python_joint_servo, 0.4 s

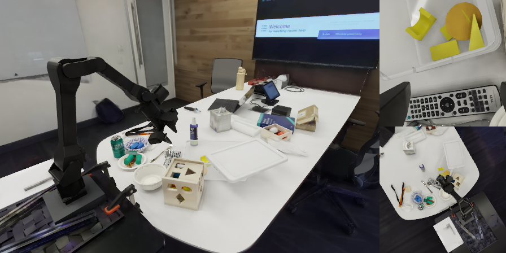R joints 5 103 61 -20 15 71, 412 -7 226, 47 -22 -86, -84 -40 -36, 61. Camera -58 -579 638, 64 63 -45, 69 -72 -2
arm.servo_j([0.093, 1.803, 1.056, -0.341, 0.269, 1.234])
arm.gripper.move(0.061)

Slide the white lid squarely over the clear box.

arm.servo_j([0.013, 1.694, 0.948, -0.168, 0.186, 1.210])
arm.gripper.move(0.062)
